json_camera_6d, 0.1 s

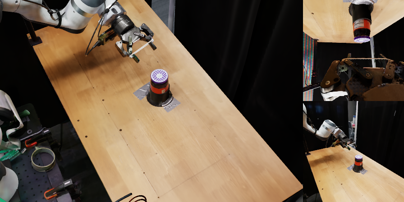R -17 -168 1272, 63 77 -1, 73 -59 35, 77. Camera 1157, -1 -56 -83
{"arm": {"position": [-0.017, -0.168, 1.272], "rotation": [-0.263, 0.230, 0.937, 0.727, -0.591, 0.349], "gripper": 0.077}}

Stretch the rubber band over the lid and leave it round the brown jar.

{"arm": {"position": [-0.008, -0.122, 1.330], "rotation": [-0.357, 0.194, 0.914, 0.698, -0.594, 0.399], "gripper": 0.083}}
